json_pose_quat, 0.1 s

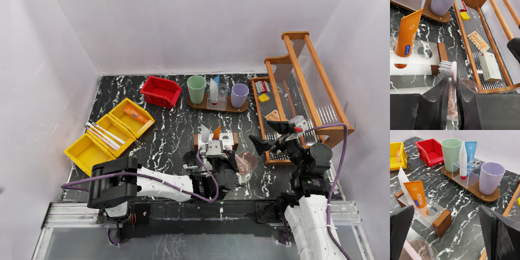R 245 -214 227, 80 60 5, 60 -80 -1, 90. L 193 -110 157, 94 -30 -14, -19 -84 51, 5. Camera -123 11 849, 51 2 -86, 0 -100 -2
{"right": {"position": [0.245, -0.214, 0.227], "rotation": [0.232, -0.654, -0.216, -0.688], "gripper": 0.090}, "left": {"position": [0.193, -0.110, 0.157], "rotation": [0.270, 0.750, 0.090, 0.597], "gripper": 0.005}}

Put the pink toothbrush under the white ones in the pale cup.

{"right": {"position": [0.245, -0.213, 0.227], "rotation": [0.231, -0.653, -0.216, -0.688]}, "left": {"position": [0.187, -0.123, 0.140], "rotation": [0.287, 0.748, 0.083, 0.592], "gripper": 0.000}}
